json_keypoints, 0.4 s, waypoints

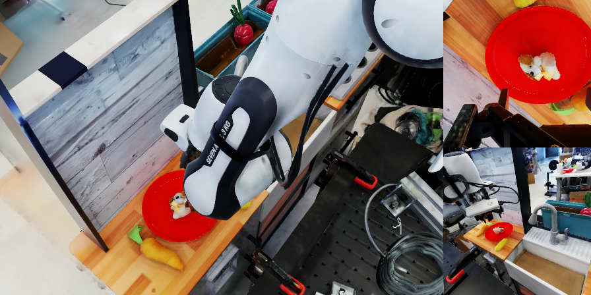R 570 93 115, 23 16 -96, -77 64 -8, 86. Camera 235 377 938, 35 -41 -84, -76 -64 0
{"arm": {"points": [542.2, 74.1, 230.2, 610.8, 59.1, 119.4, 529.6, 126.6, 110.6]}}

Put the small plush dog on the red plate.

{"arm": {"points": [543.8, 73.7, 229.8, 612.9, 58.7, 119.3, 531.7, 126.3, 110.2]}}
